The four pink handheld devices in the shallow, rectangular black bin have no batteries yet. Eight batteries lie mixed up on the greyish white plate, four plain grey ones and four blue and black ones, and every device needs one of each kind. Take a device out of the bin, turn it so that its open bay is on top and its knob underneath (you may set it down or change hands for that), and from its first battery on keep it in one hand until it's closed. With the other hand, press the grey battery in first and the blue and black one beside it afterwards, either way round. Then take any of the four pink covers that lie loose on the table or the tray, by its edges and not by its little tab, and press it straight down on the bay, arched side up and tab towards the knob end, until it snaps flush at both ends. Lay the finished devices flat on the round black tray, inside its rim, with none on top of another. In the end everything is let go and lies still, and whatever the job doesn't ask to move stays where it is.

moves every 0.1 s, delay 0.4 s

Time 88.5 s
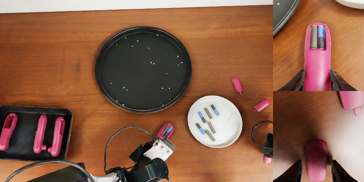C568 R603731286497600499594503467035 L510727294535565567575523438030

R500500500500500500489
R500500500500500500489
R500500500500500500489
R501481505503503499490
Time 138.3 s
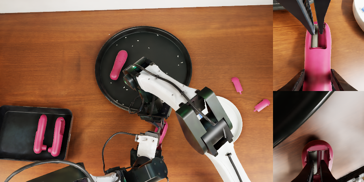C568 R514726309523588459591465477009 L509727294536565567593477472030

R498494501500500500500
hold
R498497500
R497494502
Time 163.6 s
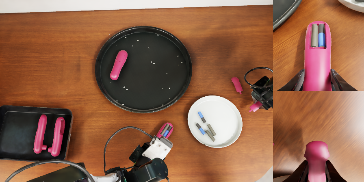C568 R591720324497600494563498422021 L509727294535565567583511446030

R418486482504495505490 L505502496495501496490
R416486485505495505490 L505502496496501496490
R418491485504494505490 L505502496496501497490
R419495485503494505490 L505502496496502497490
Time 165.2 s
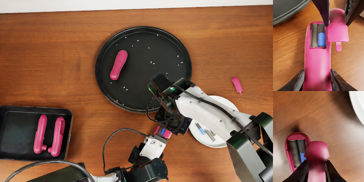C568 R521721305496599488587498450021 L508727294534565568588503453030

R492494503502501503490 L505501496497502498490
R494494502 L505501496497502498490
R497496501 L505501496497502498490
R498496501 L505501496497502498490
R499496502 L505501496497502498490
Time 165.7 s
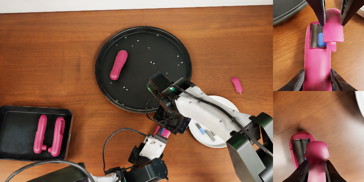C568 R519720305494599489586500449021 L508727294534565568588503453030

R499497501 L505501496497502498490
R499497501 L505501496497502498490
R500497501 L505501496497502498490
R500497500 L505501496497502498490
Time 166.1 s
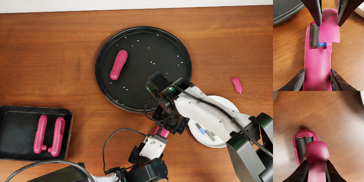C568 R519720305493599490586501449021 L508727294534565568588503453030

R500497500 L505501496497502498490
L505501496497502498490
L505501496497502498490
L505501496497502498490
L505501496497502498490
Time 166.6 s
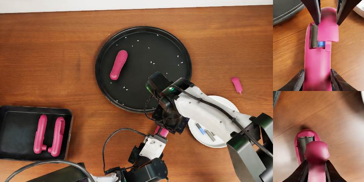C568 R519720306492599490586502449021 L508727294534565568588503454030

R496504502500496502490 L505501496497502498490
R492508505501493504490 L505501496497502498490
R492510504500493503490 L505501496497502498490
R496511500498494501490 L505501496497502498490
R499512498497496500490 L505501496497502498490
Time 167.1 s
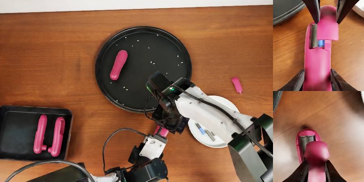C568 R518719306492599491586502449021 L508727294534565568589503454030

R499512499497497499490 L505501496497502498490
R501512498497497499490 L505501496497503498490
R501512498497498498490 L505501496497503498490
R502512498497498498490 L505502496497503498490
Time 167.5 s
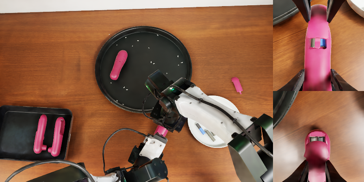C568 R516719308488599493588507452021 L508727294534565568589503454030

R502512498497498498490 L505501496497503498490
R501510498498498498490 L505501496497503498490
R501506499 L505502496497503498490
R500503500 L505501496497502498490
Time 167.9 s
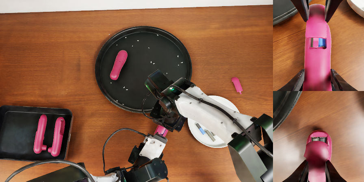C568 R516720308488599493588507453021 L508727294534565568589503454030

R500501500 L505501496497502498490
L505501496497503498490
L505501496497503498490
L505501496497503498490
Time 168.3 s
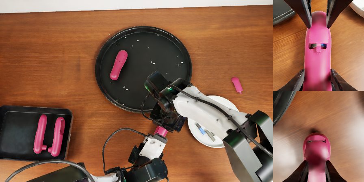C568 R516722307490599491589505454021 L508727294534565568589503454030

R498501499499500501490 L505501496497503498490
R497502499 L505501496497503498490
R497503499 L505501496497503498490
R498503499499500501490 L505501496497503498490
R499502499 L505501496497503498490
R500502499 L505501496497503498490
R500502500 L505501496497503498490
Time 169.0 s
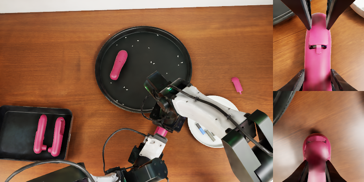C568 R516723307489599491589505454021 L508727294534565568589503454030

R501502499 L505501496497503498490
R501502499 L505501496497503498490
R501502500 L505501496497503498490
R501502500 L505501496497503498490
